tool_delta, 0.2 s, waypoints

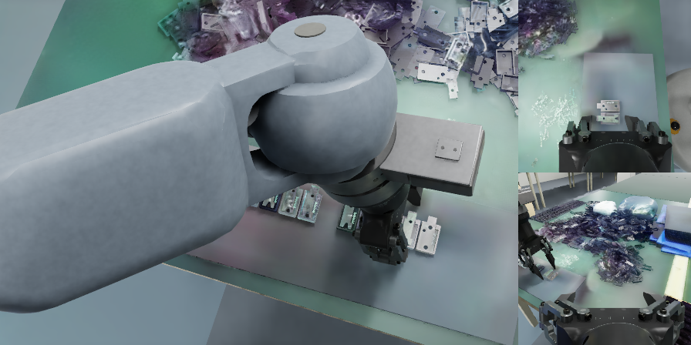R 327 535 -19, -16 58 80, 98 0 20, 103. L 100 685 136, 30 95 -9, -28 0 -96, 54. Camera 697, -7 96 28, 100 7 0

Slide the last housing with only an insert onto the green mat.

L497500501500499500478
